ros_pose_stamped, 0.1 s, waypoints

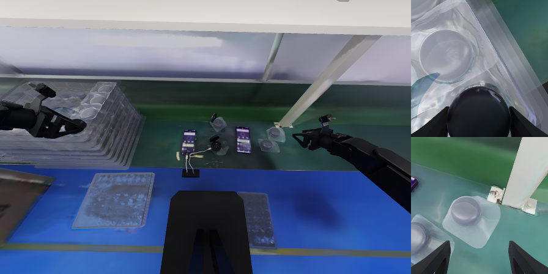R 505 -423 110, 72 26 -65, 34 -94 0, 57. L 447 490 231, 41 -23 -88, -50 -87 0, 56. Base. Camera 218 26 569, 49 0 -87, 1 -100 1
right_pose: {position: {x: 0.5049, y: -0.4227, z: 0.1098}, orientation: {x: -0.894, y: -0.158, z: -0.413, w: 0.072}}
right_gripper: {position: 0.0565}
left_pose: {position: {x: 0.4473, y: 0.4898, z: 0.2314}, orientation: {x: 0.938, y: -0.250, z: 0.233, w: 0.062}}
left_gripper: {position: 0.0557}
base: {forward: 0.0000, left: 0.0000, turn_left: 0.000}

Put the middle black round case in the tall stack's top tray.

right_pose: {position: {x: 0.5048, y: -0.4224, z: 0.1098}, orientation: {x: -0.894, y: -0.158, z: -0.413, w: 0.072}}
right_gripper: {position: 0.0580}
left_pose: {position: {x: 0.4472, y: 0.4897, z: 0.2286}, orientation: {x: 0.937, y: -0.251, z: 0.235, w: 0.060}}
left_gripper: {position: 0.0683}
base: {forward: 0.0000, left: 0.0000, turn_left: -0.001}
